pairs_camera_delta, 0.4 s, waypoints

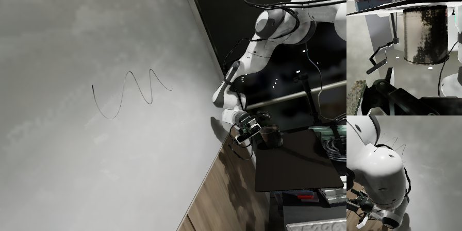R 352 40 671, 8 13 -99, 85 -53 0, 89. Camera 444, -43 -88 -18

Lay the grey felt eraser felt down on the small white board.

position x=-44 y=-39 z=-38 rotation rx=+18.6 ry=-4.5 rz=-23.1 grip=-1
